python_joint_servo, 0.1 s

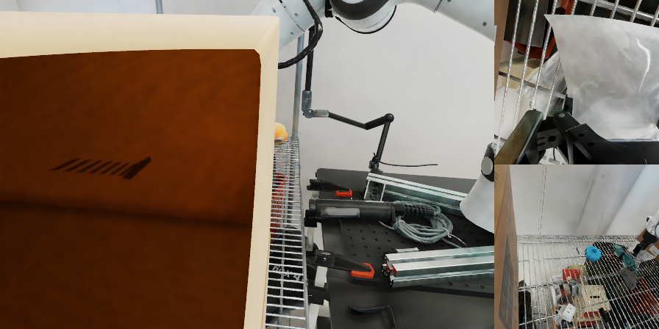R joints -24 67 15 -66 -34 133 -15, 736 -222 36, 1 -21 -98, -35 91 -20, 74. Camera 402 604 482, 16 -88 -45, -98 -17 0
arm.servo_j([-0.422, 1.166, 0.266, -1.152, -0.597, 2.317, -0.254])
arm.gripper.move(0.074)

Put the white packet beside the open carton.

arm.servo_j([-0.418, 1.216, 0.277, -1.065, -0.586, 2.293, -0.296])
arm.gripper.move(0.035)
